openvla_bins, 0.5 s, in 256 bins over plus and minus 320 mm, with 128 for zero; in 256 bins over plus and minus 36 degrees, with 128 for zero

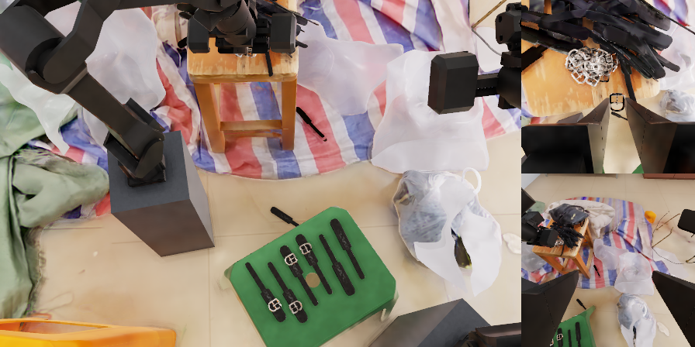R 273 -138 546, -8 -46 88, 99 -12 3, 86. L -20 -233 831, 19 9 98, 98 5 -19, 17. Camera 742, -2 -37 -93

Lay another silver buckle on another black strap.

128 128 128 128 128 128 255 138 132 127 124 133 143 40
